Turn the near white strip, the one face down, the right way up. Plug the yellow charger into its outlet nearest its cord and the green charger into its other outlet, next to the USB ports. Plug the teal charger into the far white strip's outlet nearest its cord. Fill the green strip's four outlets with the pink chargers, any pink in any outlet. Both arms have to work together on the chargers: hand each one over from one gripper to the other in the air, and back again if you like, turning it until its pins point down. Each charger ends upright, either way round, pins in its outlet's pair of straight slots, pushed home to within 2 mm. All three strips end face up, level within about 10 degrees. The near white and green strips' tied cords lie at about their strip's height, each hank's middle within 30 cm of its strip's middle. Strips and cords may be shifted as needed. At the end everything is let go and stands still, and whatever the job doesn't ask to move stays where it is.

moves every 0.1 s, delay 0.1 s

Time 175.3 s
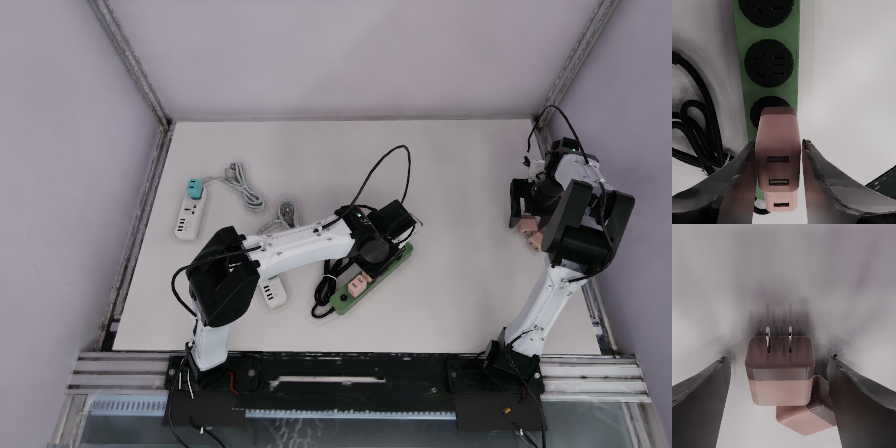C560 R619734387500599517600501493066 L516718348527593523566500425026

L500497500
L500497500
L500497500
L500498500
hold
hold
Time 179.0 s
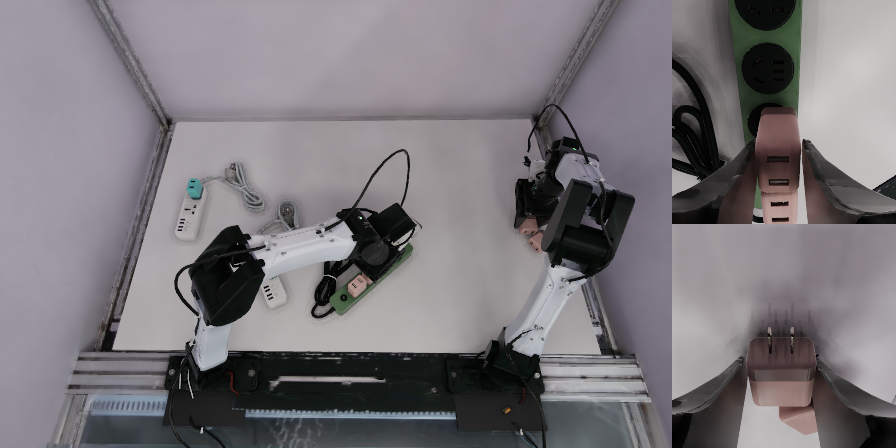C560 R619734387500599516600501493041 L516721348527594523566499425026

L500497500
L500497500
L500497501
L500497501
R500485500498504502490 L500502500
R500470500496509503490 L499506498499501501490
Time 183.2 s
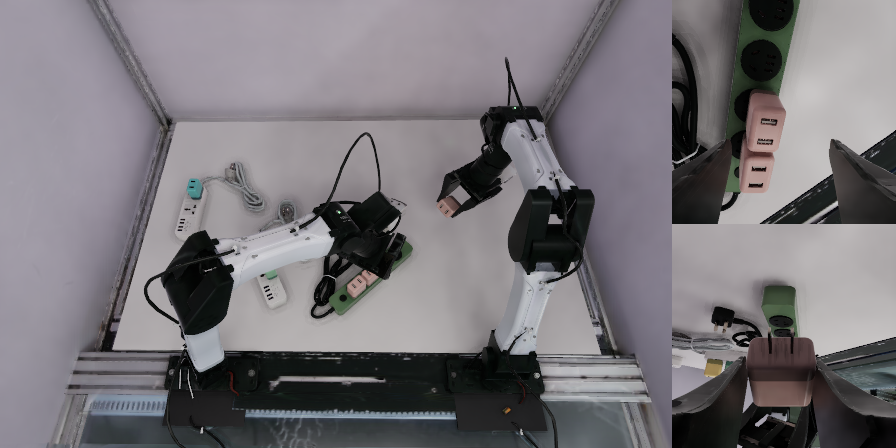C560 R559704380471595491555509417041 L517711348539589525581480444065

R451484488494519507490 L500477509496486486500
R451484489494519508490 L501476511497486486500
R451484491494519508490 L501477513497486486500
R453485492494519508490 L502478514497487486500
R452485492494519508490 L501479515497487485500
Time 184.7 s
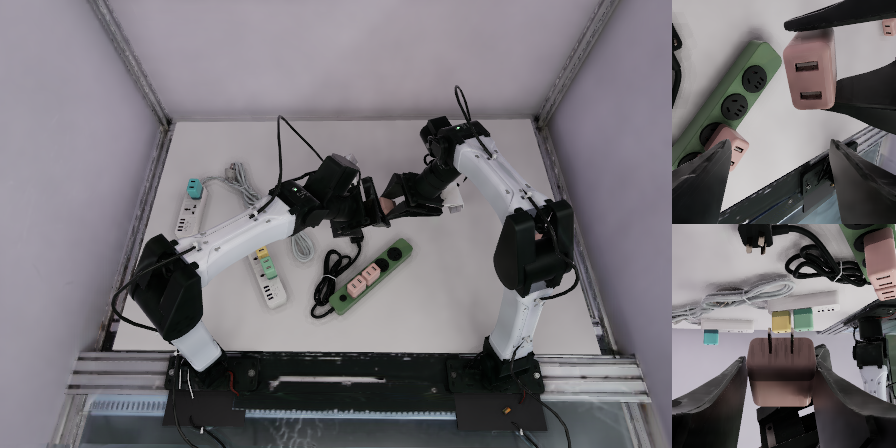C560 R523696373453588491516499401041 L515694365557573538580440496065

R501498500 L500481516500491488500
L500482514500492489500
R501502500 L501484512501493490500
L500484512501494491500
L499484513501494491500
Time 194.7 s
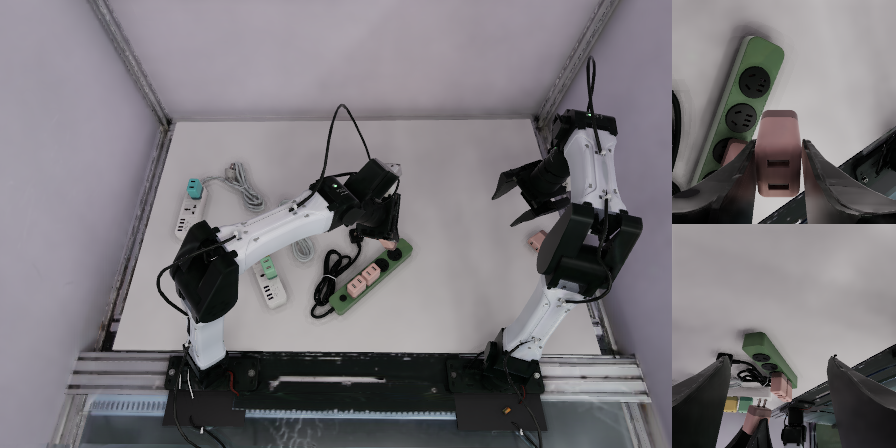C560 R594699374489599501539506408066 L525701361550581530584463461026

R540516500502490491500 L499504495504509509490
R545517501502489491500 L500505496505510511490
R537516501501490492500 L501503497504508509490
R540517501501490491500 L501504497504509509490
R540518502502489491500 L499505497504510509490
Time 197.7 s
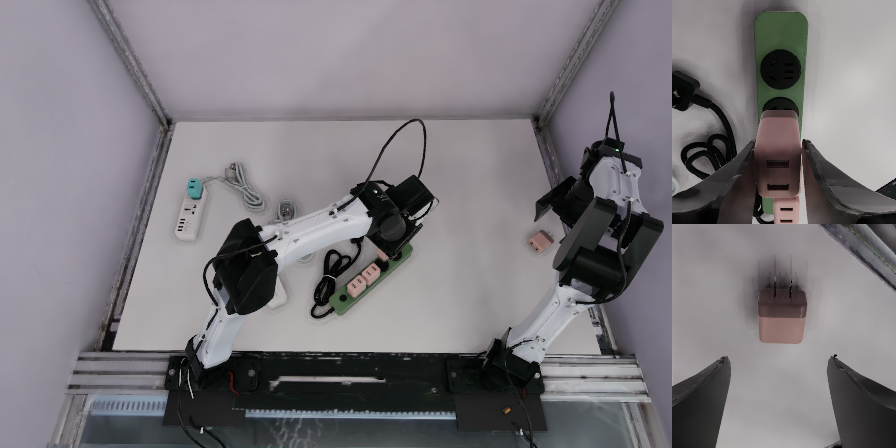C560 R625718373514599510558500419066 L525712358528592527567501426026

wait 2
R501513503501503500500 L501505498
R503523505502505500500 L501509496499500499490
R503525506503506500500 L501511496
R503525506502505500500 L501514495
R503524506502504500500 L501514494
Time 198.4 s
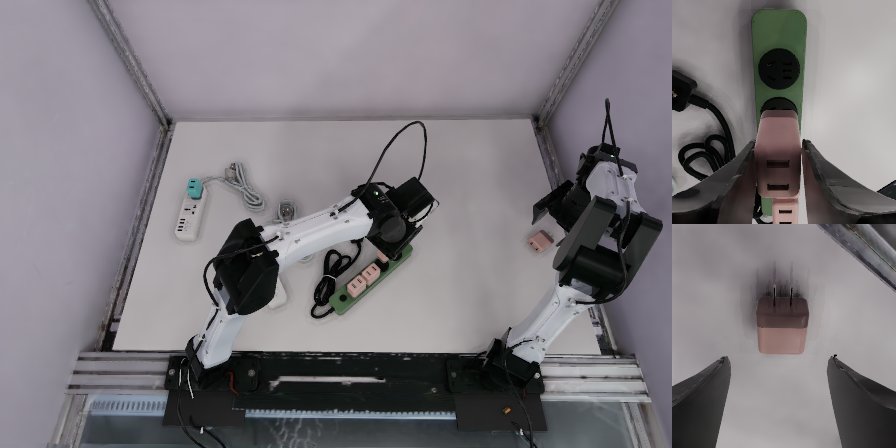C560 R625723373514598511557501418066 L525713358527592526567501426026

R502525504500503500500 L501513494
R501523502499503501500 L502510495499500498490
R500522501498503501500 L501506497
R500522500498503502500 L501503498500500497490
R499523497497503502500 L500504498500500497490
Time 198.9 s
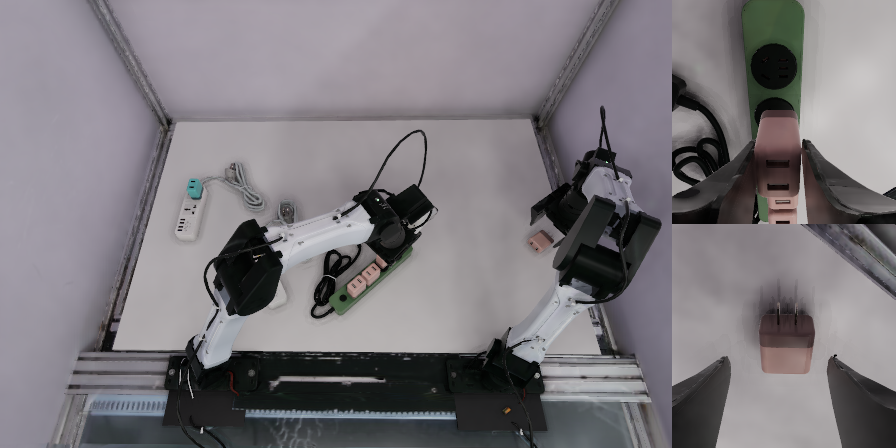C560 R626726375516598513556502417066 L525717356527593525566502425026

R498523496496502502500 L499504497500499497490
R498523496496502503500 L500501497500499496490
R498522497496502503500 L501499497500500496490
R499520497496502502500 L501496498501500496490
R499517497497502502500 L502495498501500496490
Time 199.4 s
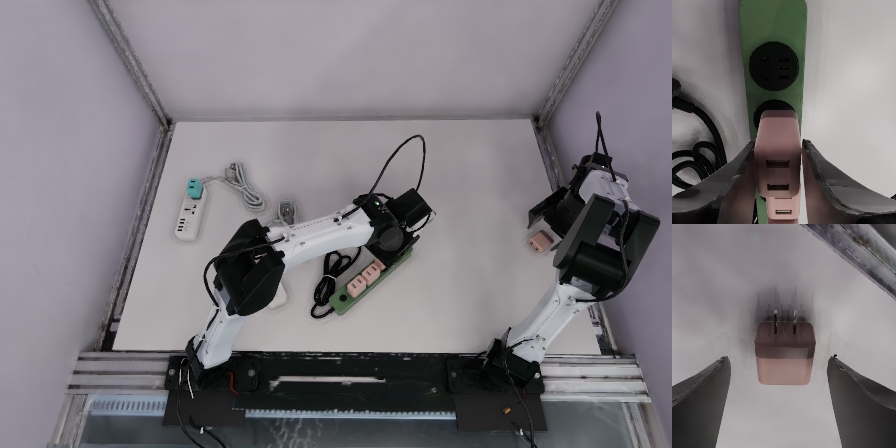C560 R626730374515598512556502417066 L524720356526593525566502425026

R499515498497502502500 L501495497500500496490
R499514498497502502500 L501495497500500496490
R499513498497502502500 L501495497500499496490
R499513498497502502500 L501495498500499496490
R499512498497502502500 L501495498
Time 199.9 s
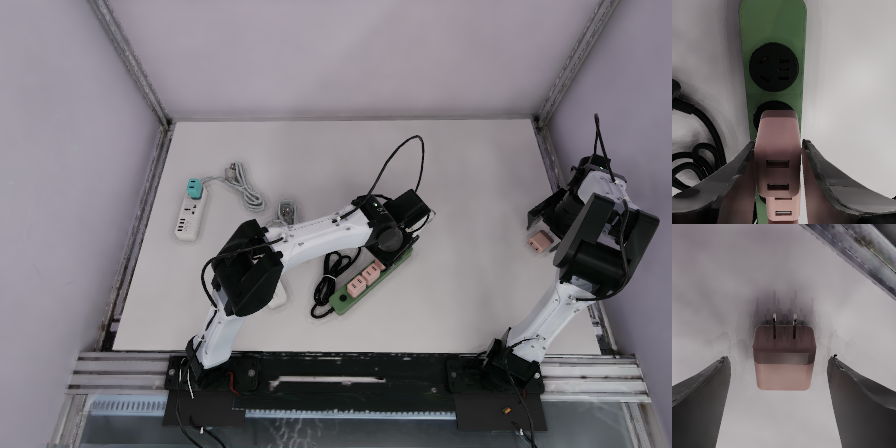C560 R625731374515598511556501417066 L524720356527593526566501425026

R499507499 L501495498
L501495499
L501495499
R501498501 L501496500
R501498501 L500497501
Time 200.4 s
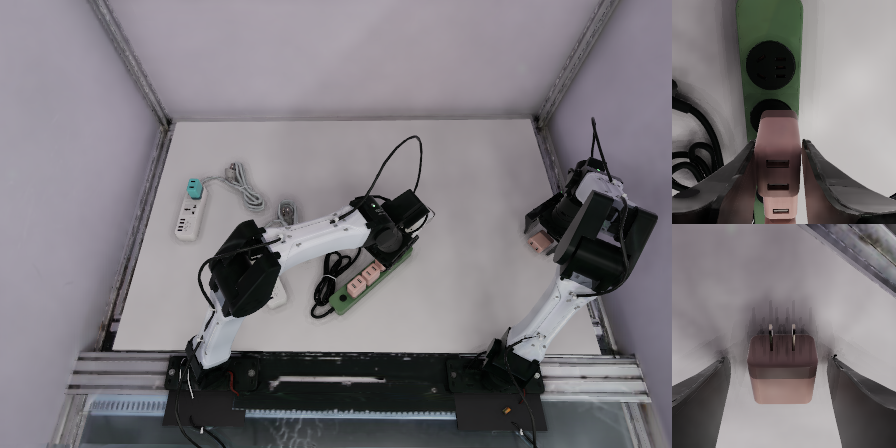C560 R625734373513599509554500416066 L524719355529592526567500425026

R501498500
R501498500
R500498501
R500498501
R500498501
hold
R500498501
hold
R500498501
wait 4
R501498500501500500460 L500500501
R501498501501500500460 L499500502499500500490
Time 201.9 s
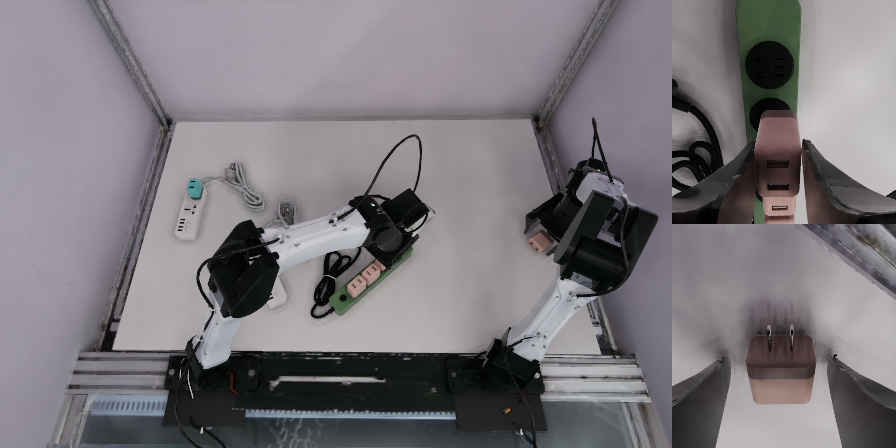C560 R625734373513599509554500416060 L524718355529592526567499426026

R501498501501500499460 L499502502
R500498501501500499460 L500505501498500501490
R500498501501500499460 L499507501
R501498501501500500460 L499510501498500502490
R501499500 L498512501498500503490
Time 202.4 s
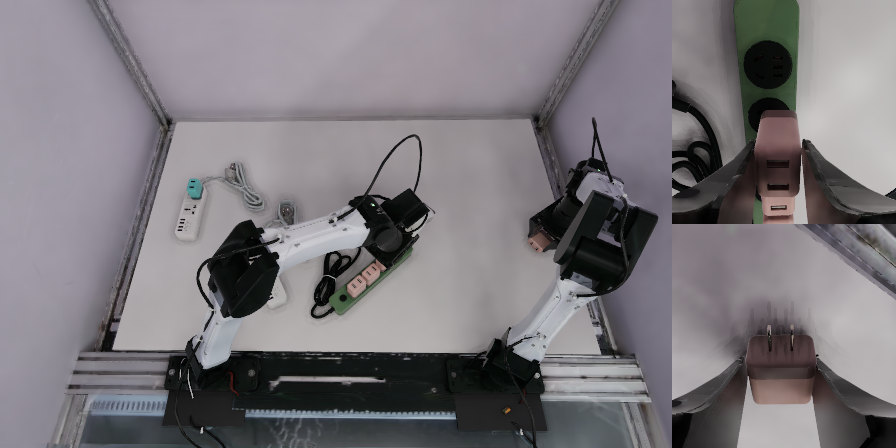C560 R625734373513599509554500416041 L524718355530592525567499425026

L498515502497500504490
L498514502497500504490
L498514502497500503490
L498514501498500503490
L498514502498500504490
L498514502498500504490
L498514502498500504490
L498513502498500503490
R499501499 L498508502
R498501499 L498502501
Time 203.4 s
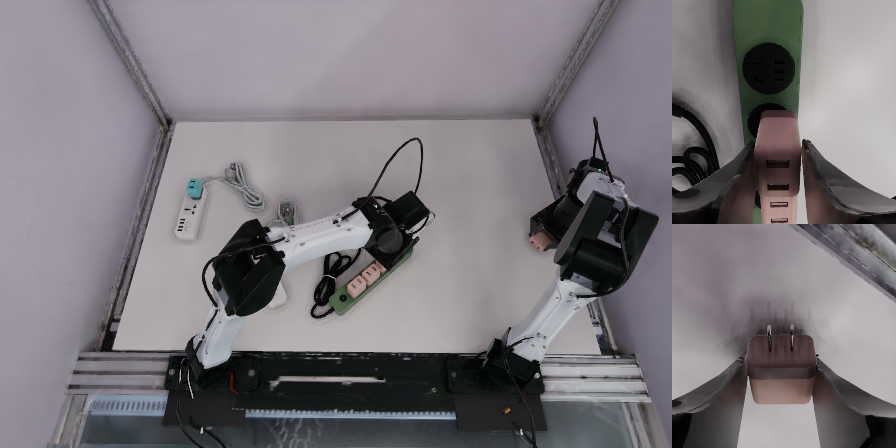C560 R626734373514599510554501416041 L524722355528593524567499425026

R498501499
R498501499
R498501499
R498501499
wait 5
R498486499498501503490 L499504499
R496471499497503506490 L499507499
R495456500496504508490 L499511498
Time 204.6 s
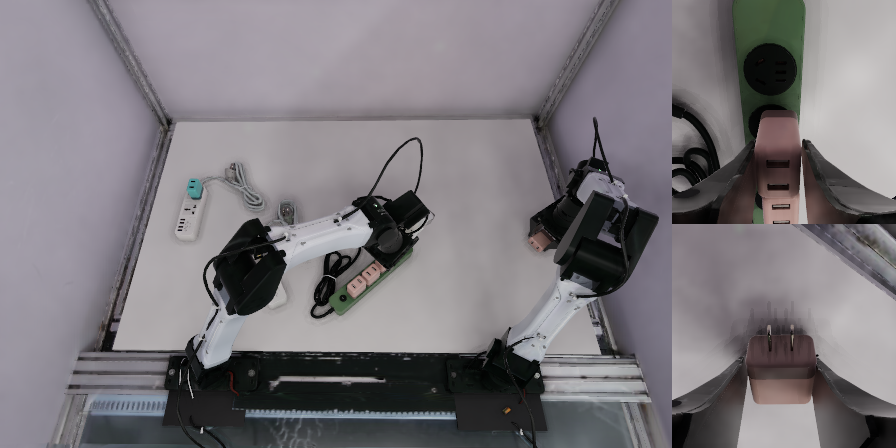C560 R625733373513599509554500416041 L524722355528593523566499425026

R497460502498504507490 L499511498
R488462499496506509490 L497515496499501501490
R477466494494507512490 L494518495498501503490
R470461494492508514490 L492521493497501504490
R476469497494507511490 L491521493497500505490
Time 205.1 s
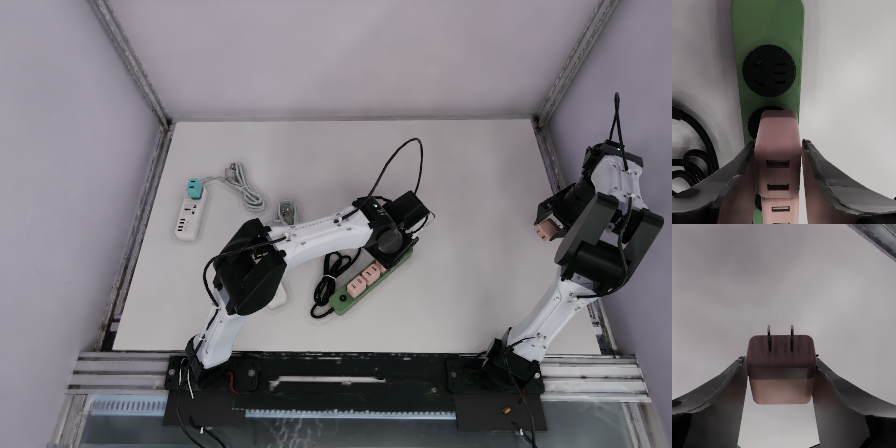C560 R623719374505600506550503414041 L524722355528593523566499425026

R467477497494506511490 L488526491496500506490
R456486496493505512490 L485530489495500508490
R448486497492506513490 L481534487494500510490
R458486500495505510490 L481534487494500510490
R473488500497505507490 L478539484492500512490
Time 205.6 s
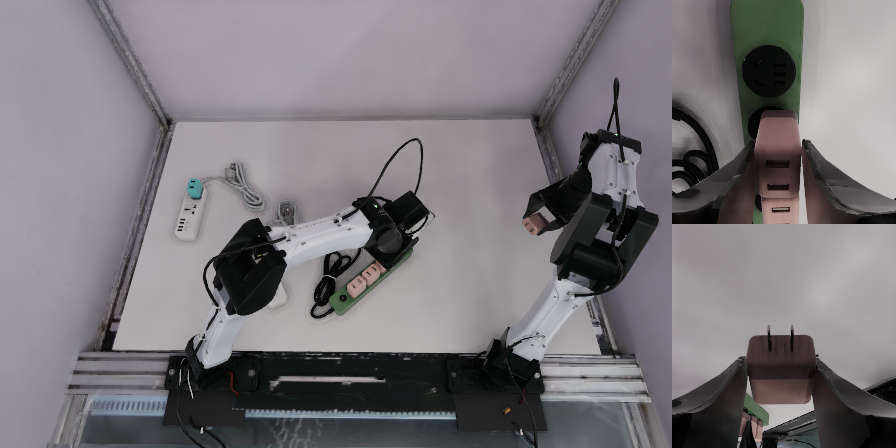C560 R611712373493600500546503411041 L524722355528593523566499425026

R488489501499504504490 L474544482491500514490
R495491501500504502490 L473544481491500514490
R496491502 L473545481491500515490
R497492502 L473544481491500515490
R498492502 L474539482491500514490
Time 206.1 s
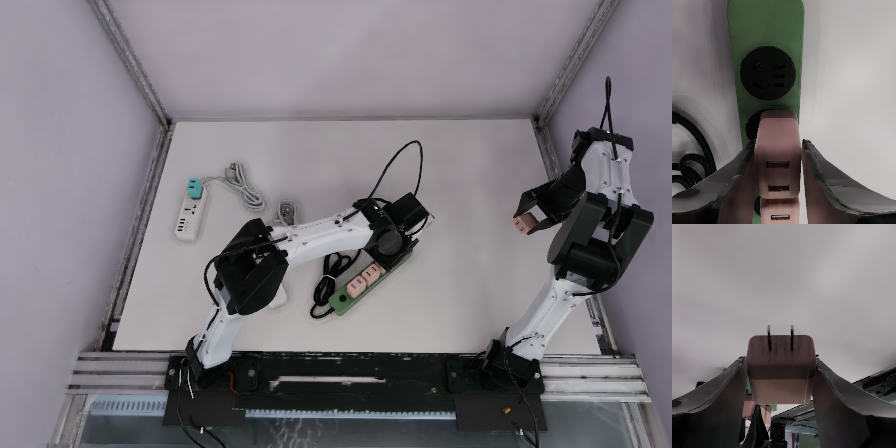C560 R607711373489599498543504410041 L524724355528593522566498425026

R498493502 L480531486493500510490
R499494502 L486524489495500508490
R499497501 L489519492497500506490
L491516493497500505490
L492515494498500504490
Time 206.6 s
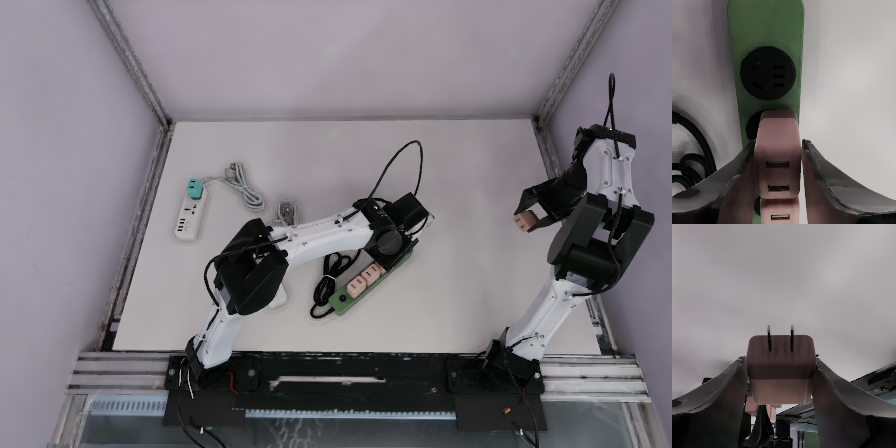C560 R606709373488599499541504409041 L524724355528593522566498425026

L494511495498500503490
L495509496499500502490
L497507497500500501490
L498504498
L500502499501500500490
L501500500501500499490
L501500500
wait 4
R485498500498501502490 L501500500501500499540
R470495500497502505490 L501500500501500499540
R457493499496503508490 L501500500501500499537
R463493497497504508490
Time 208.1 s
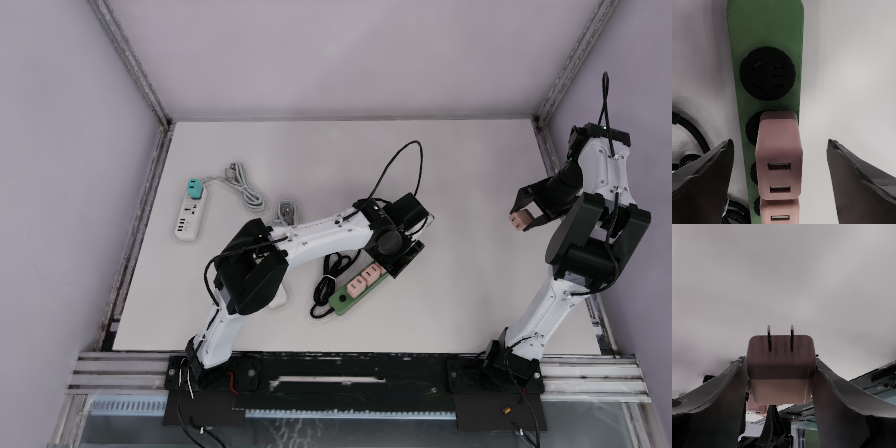C560 R602709374487599498542504409041 L524724355528593522566498425063

R462491494496506509490 L501498500
R461491492495507509490 L501497500
R453493490493508511490 L501497500
R460497490492506510490 L501497500
R459497489492507510490 L501490500500496496500
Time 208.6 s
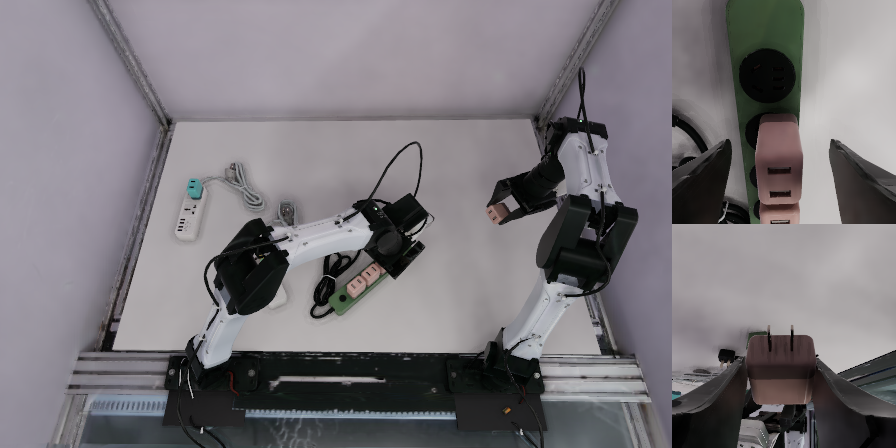C560 R587705376478598499539507408041 L525724355528593523566498425065

R460497490492507510490 L501484499499492494500
R454495489491508511490 L501477499498488492500
R461496490492506510490 L502476501498489492500
R460495490492507510490 L502474502498487491500
R460495490492507511490 L501475502496486490500
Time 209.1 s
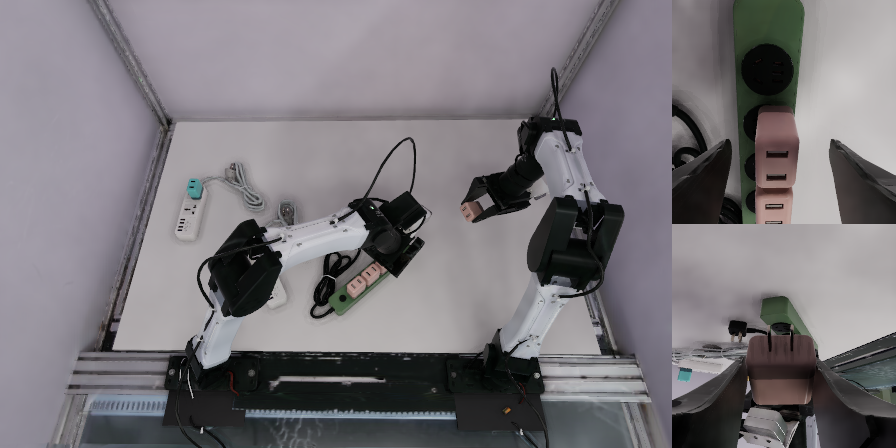C560 R572702376469595496535507406041 L525721355531592524571495430065

R454494490491508512490 L501474501495485489500
R462496491492506510490 L500478500496488491500
R461495492492507510490 L501477500496488491500
R461496493492508510490 L501477500496487490500
R455495493492508511490 L500476501495485490500
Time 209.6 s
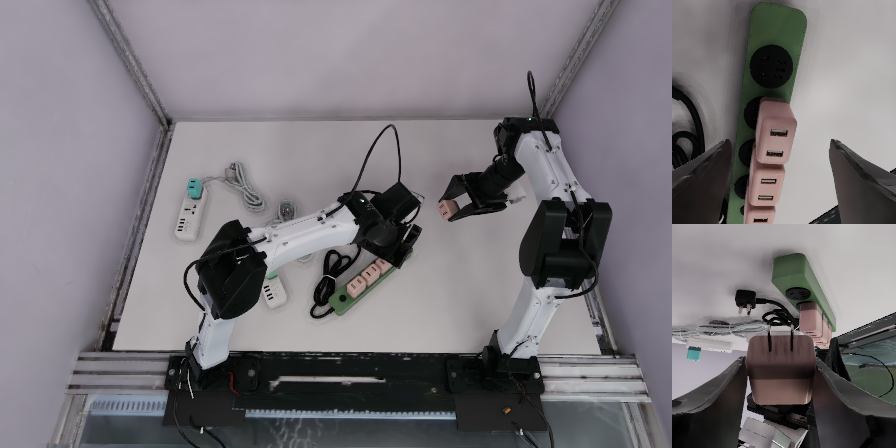C560 R558700375460591493530506405041 L525714356535590527579487440065

R462496494494507510490 L500479501496488491500
R462495496494507510490 L500478504496487490500
R461495497494508510490 L500479504496487490500
R455494498493508511490 L499478505495486489500
R463496496494506510490 L500480505496488491500
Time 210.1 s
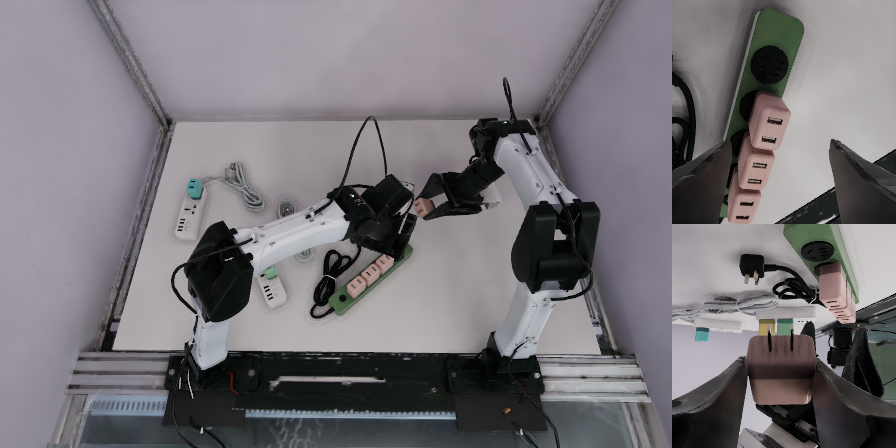C560 R543697374451587491524504403041 L524708357539587529585478452065

R462495497493507511490 L500479506496488490500
R462495498493508511490 L499479507496487490500
R455493498493508512490 L499477508496486488500
R463494498494506510490 L499480507497488490500
R477496499495505508490 L498477511496486488500
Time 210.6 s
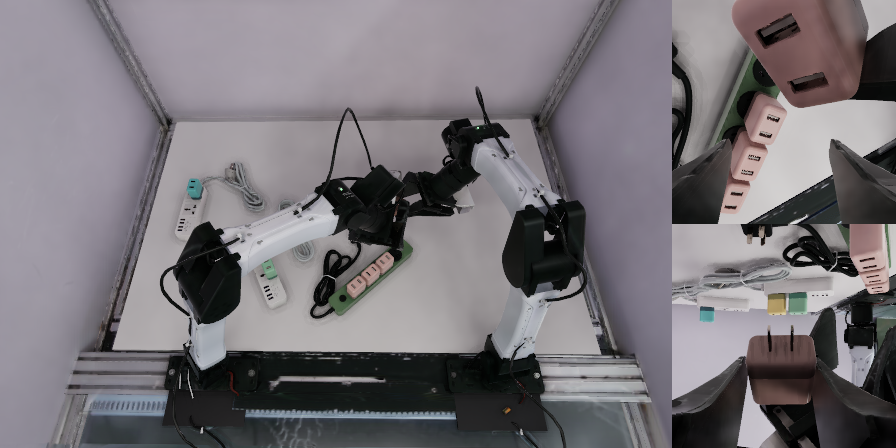C560 R528695374443581490520502402041 L523703359542585532589469466065

R492499500496505505490 L497474514495483486500
R499501500497504504490 L494471519494480484500
R500502499497503503490 L492469522494478483500
R500502498497502503490 L493469521495479483500
R501502498497502503490 L496472518495481484500
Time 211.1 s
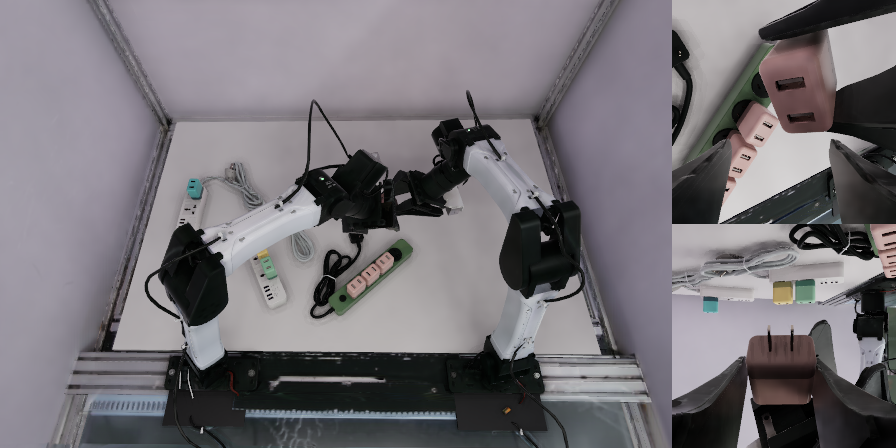C560 R523694374439579491517502401041 L519695366546581537589456487065

R501502498497501502490 L498477514495484486500
L500483509496489489500
R500500498 L500484510497490491500
R500500498 L499485510498491492500
R501501498 L499484509499491492500
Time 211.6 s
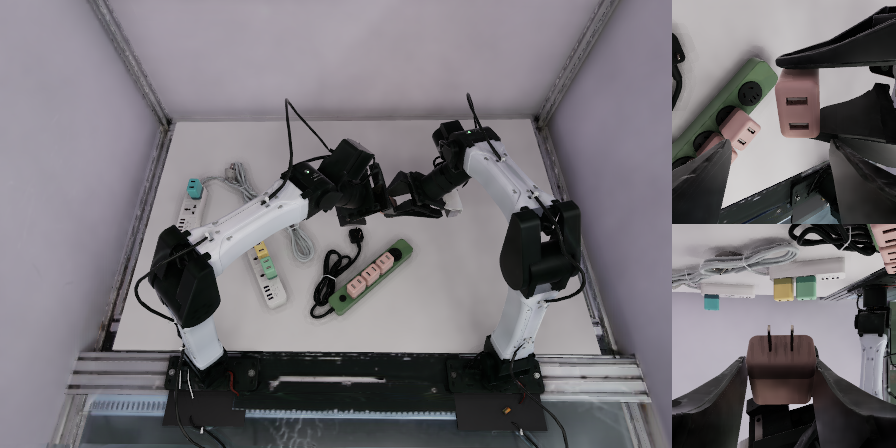C560 R523694374438578490516500401041 L518690370548578541584446503065

R501501498 L499483510499491492500
R501501498 L499482510500492492500
R501502499 L498483510500492492500
L499484509500493493500
L500486507500495494500
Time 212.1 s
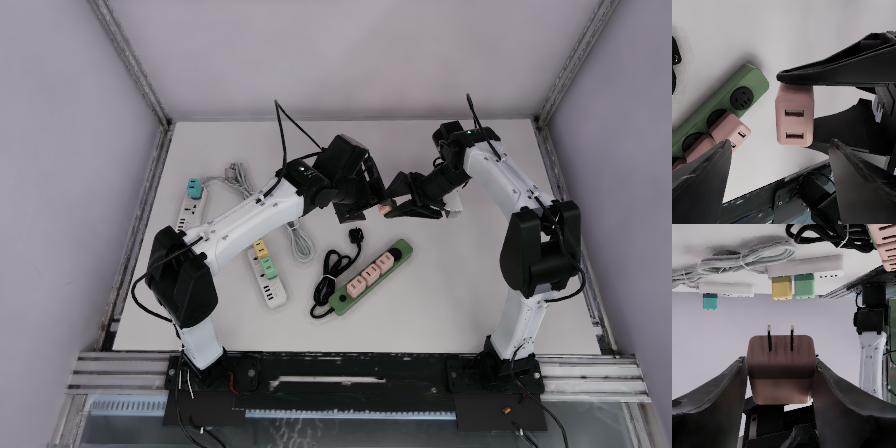C560 R523694373437577489516499401041 L517688372548576544581442511065

L501489505500496495500
L501490504501497496500
L501490503501498496500
L501490503501498497500
L501491503501499497500
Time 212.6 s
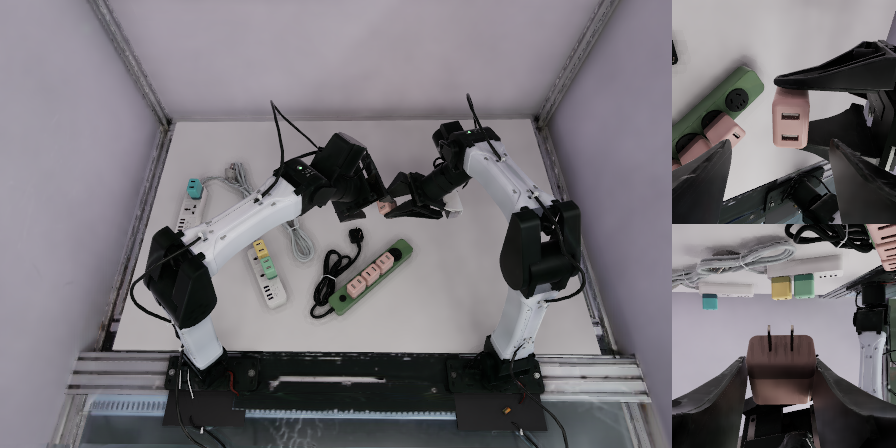C560 R523694373437577489516499401041 L516687373549575544579440514065

L501492503501499497500
L501493503
L501494502
L502496500
L502498499
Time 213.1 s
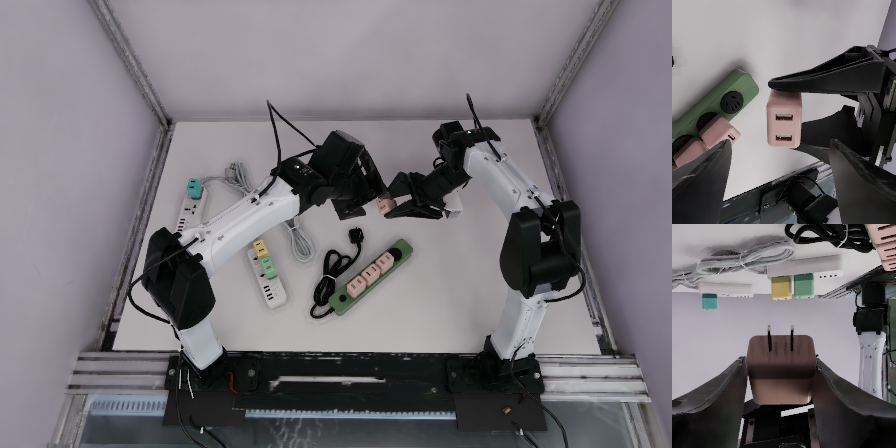C560 R523694373437577489516499401041 L516685374550574546578439515065

hold
hold
L503499504502501498500
L504499508504501496500
L508506509504500496500
L510514507
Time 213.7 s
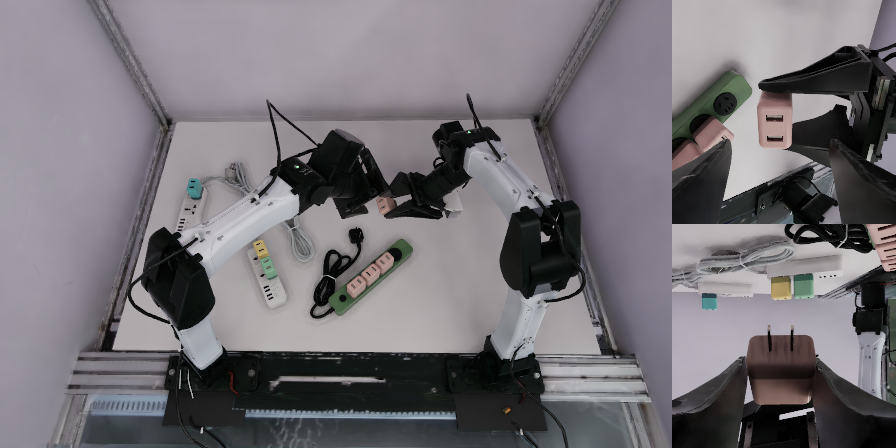C560 R523694373437577489516499401041 L518684375552571547576436513065

L508518503
L509520502499500502493
L509523501498500503493
L509526500498500503495
L509528500497500504500
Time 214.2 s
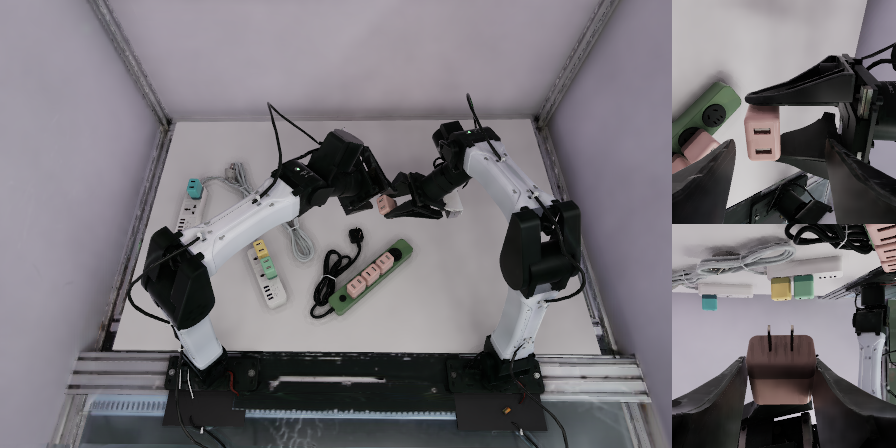C560 R523694373438577489516499401041 L519683377555567550573432511059

L510531499497500504490
L510534498496501505490
L509535498496501506492
L508533498496500506500
R499498500 L507532497496500506500
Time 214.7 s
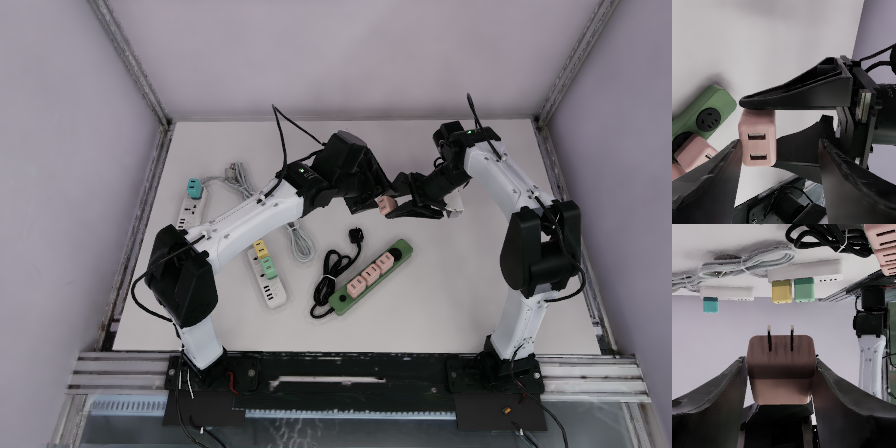C560 R524694373439578490516499401041 L521685377556567550572432511049

R498497499 L505531496496500506500
R498497499 L505530496496501506500
R498497499 L505530496496501506500
R498497499 L505530496496501506500
R497496499 L504529496496501505500
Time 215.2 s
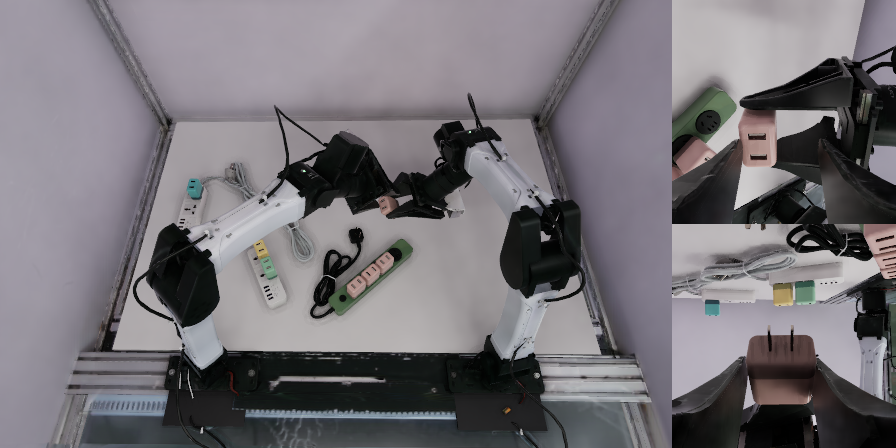C560 R525695374440579490515499401041 L522686378555567550572432511049

R495494498500500503490 L502526495495501505500
R493491497501499505490 L500521494495501505500
R492489497501499506490 L499519494495501504500
R492489497501499506490 L499519494496501504500
R492488498501499505490 L499517494496501504500
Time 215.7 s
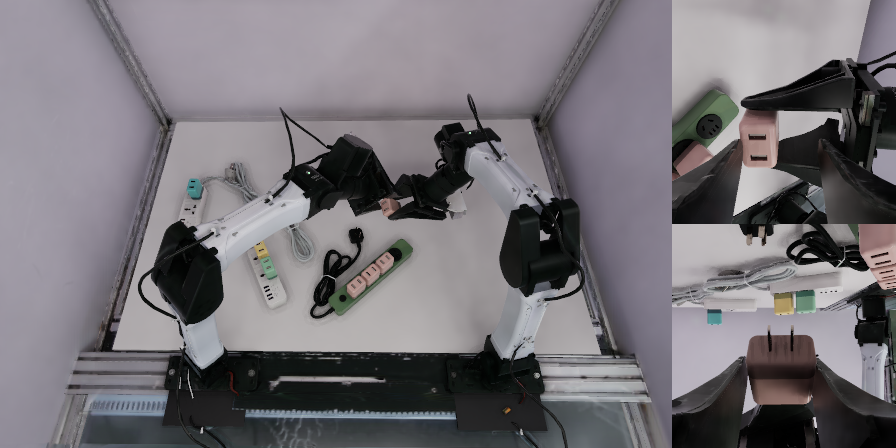C560 R526697374442581490514498401041 L523688378555567550573433511049

R493488498501499505490 L498518494496500504500
R493488498501499505490 L491509491495500505508
R493489498501500505490 L484500488495500505508
R493489498501500505490 L477492486494500506515
R495490498501500504490 L470486483494500507510
R499493500 L473490485494501507507
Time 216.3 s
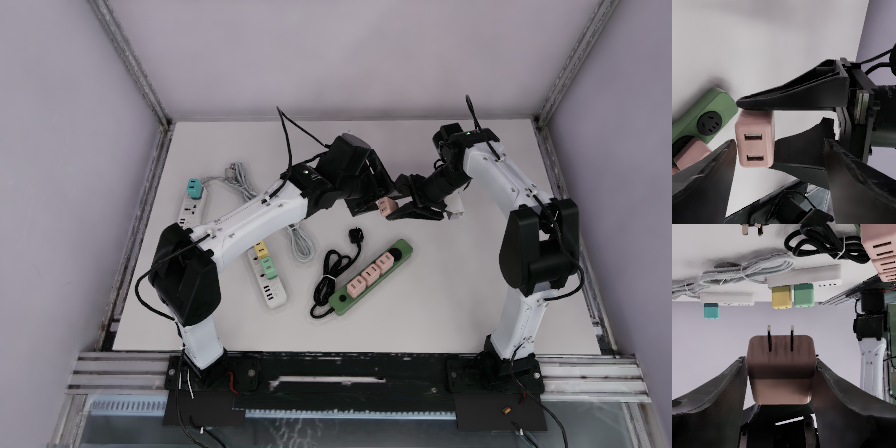C560 R523695373438577488516498401041 L522686377554568550573433512061

R505501503502501497490 L479494488495501506500
R513518508500503490490 L485487494
R516528510499503487490 L489482498
R516529510499503486490 L491479500
R515528509499502487490 L492478501503501498500
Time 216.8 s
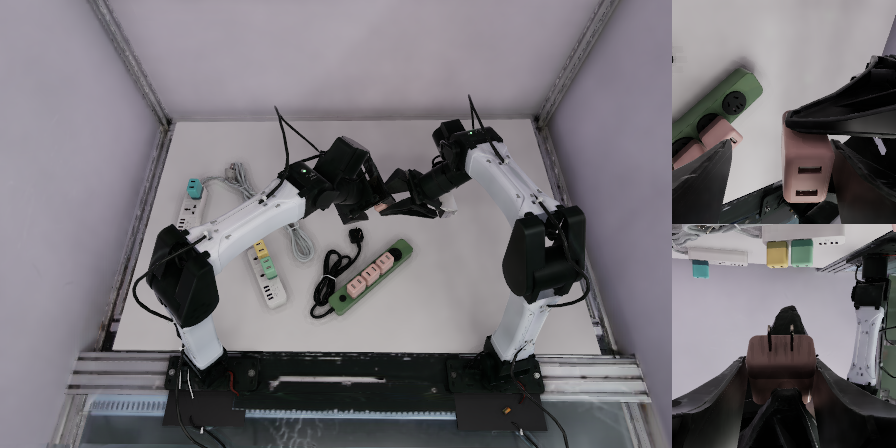C560 R520687371429570489518502402041 L518689373548575544578440516064

R514526508500502487490 L493479501503501498500
R512519506501502489490 L494481501503500497500
R509512503502501491490 L497486500
R506507501502500493490 L499495500
R504505501502500495490 L501502500
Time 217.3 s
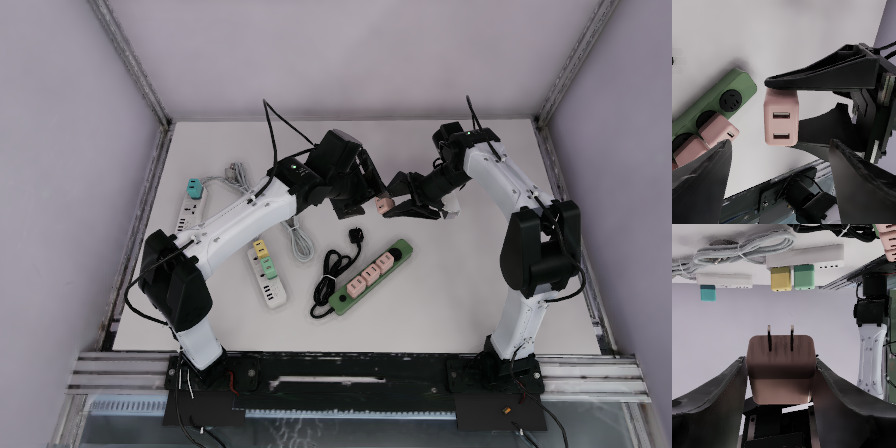C560 R522693373435575489516499401041 L516683373550573546577438514064

R503502500501500497490 L501505500
L501505501
L501505501
R499498499 L501505501
R499497499 L501505501
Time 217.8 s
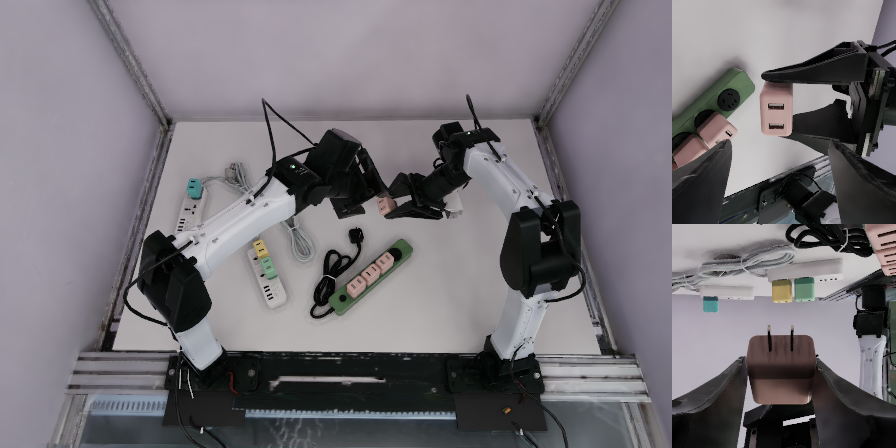C560 R524695373438578490516499401041 L516683373551573546577437514064

R499497499 L501505501
R499497499 L501505501
R499498499 L501505501
R499498499 L501505501
R499498500 L501504501
R499498500 L501504501
R499498500 L501503500
R500498500 L500502500
R500498500
R499498500
